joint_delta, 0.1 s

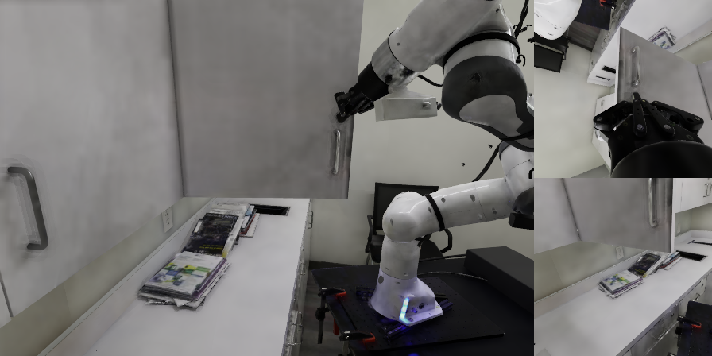R joints -43 -66 43 -109 -11 78 59, 270 86 692, 18 -79 -58, 97 23 -2, 0. Camera 566 758 745, -16 -95 -28, -99 17 0

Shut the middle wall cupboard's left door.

R520495477457488551491499
